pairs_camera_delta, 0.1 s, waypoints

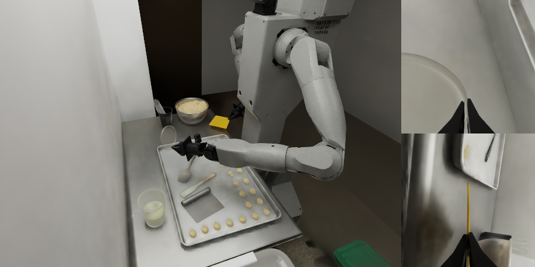R 193 -99 1533, -70 67 -26, -31 -61 -73, 3. L -130 67 1112, -86 -4 50, 23 86 46, 3. Camera 883, 0 -82 -58

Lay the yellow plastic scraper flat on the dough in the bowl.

R: position x=-1 y=-2 z=-3 rotation rx=-0.5 ry=-0.6 rz=+1.2 grip=-3 | L: position x=+0 y=+0 z=+1 rotation rx=+0.1 ry=-0.1 rz=+0.3 grip=-3
